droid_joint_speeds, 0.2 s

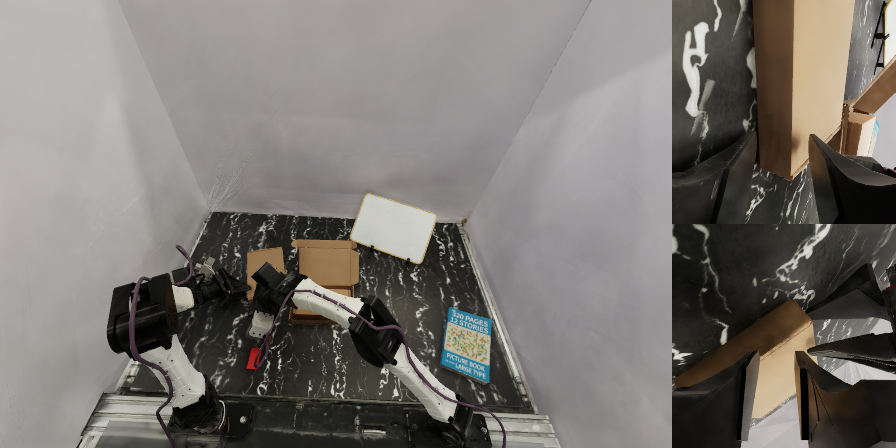R joints 59 147 128 -39 -13 -116, 323 245 52, 8 57 -82, -2 82 57, 32. L joints 25 107 42 13 52 -26, 363 314 34, 67 -56 -49, 15 -54 83, 40. Camera -104 6 887, 68 0 -73, 3 -100 3

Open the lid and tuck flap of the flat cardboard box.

[0.00, 0.01, 0.01, 0.00, 0.00, 0.01, 0.65, -0.04, -0.03, -0.03, 0.04, -0.05, -0.03, 0.55]
